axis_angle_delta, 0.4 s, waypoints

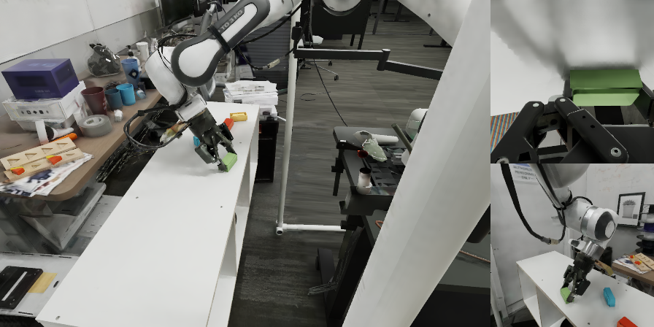R 554 18 15, -55 13 -83, -29 -96 4, 64. Camera 417 652 497, 11 -79 -60, -99 -14 0

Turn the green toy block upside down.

position: 0.7 0.1 0.0; rotation: 0.96 -0.11 -0.26 2.3; gripper: 2.4
